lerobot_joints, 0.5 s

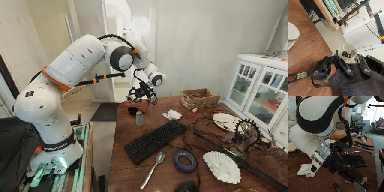R joints 9 51 21 -83 17 81 -26, 385 333 158, -87 12 -48, -33 58 75, 49. Camera 238 -499 609, 28 85 -45, 95 -32 -1
{"j1.pos": 9.4, "j2.pos": 51.0, "j3.pos": 20.7, "j4.pos": -82.9, "j5.pos": 16.9, "j6.pos": 81.3, "j7.pos": -25.9, "grip.pos": 56}

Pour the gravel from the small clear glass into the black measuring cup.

{"j1.pos": 13.2, "j2.pos": 66.8, "j3.pos": 23.7, "j4.pos": -62.8, "j5.pos": 17.0, "j6.pos": 77.1, "j7.pos": -32.0, "grip.pos": 11}
